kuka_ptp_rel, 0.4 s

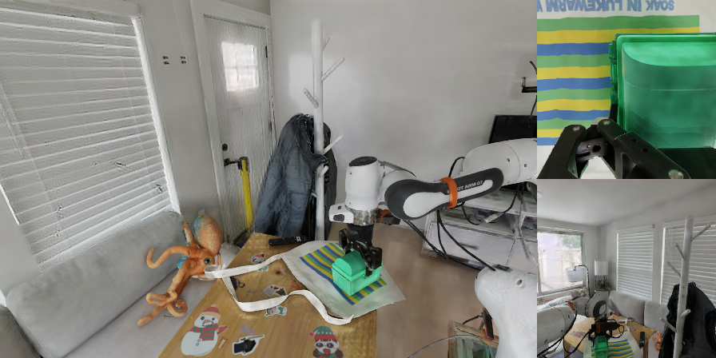R joints 60 -59 -65 -144 -51 100 -34, 383 -99 66, -3 1 -100, -87 50 3, 78. Camera 262 575 629, 50 -79 -37, -86 -51 -6

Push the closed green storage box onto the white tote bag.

PTP_REL {A1 -0.02, A2 -0.08, A3 -0.65, A4 -0.30, A5 -0.24, A6 0.56, A7 -0.26}
GRIP(42.3)
